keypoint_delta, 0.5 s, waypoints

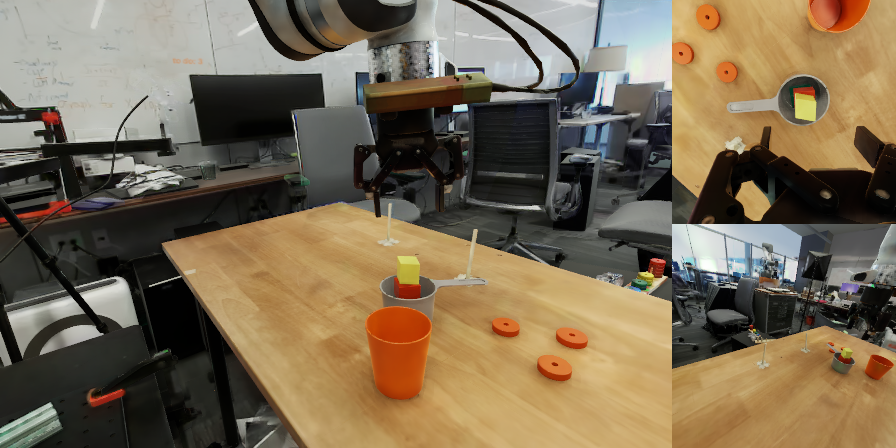R 96 150 503, 4 100 0, -100 4 1, 85. Camera 326, -2 30 95, 100 6 0

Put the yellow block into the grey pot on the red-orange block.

R496490497496504502486497498
